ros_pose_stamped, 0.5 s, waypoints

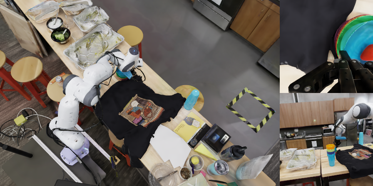R 657 77 100, 0 19 -98, 2 98 19, 1. Camera 19 -553 1449, 36 29 -89, 64 -77 1
pose: {position: {x: 0.6567, y: 0.0767, z: 0.1001}, orientation: {x: -0.012, y: -0.995, z: -0.095, w: 0.003}}
gripper: {position: 0.0014}

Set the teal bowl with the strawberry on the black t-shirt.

pose: {position: {x: 0.6130, y: 0.0358, z: 0.1436}, orientation: {x: -0.017, y: -0.996, z: -0.091, w: 0.001}}
gripper: {position: 0.0003}
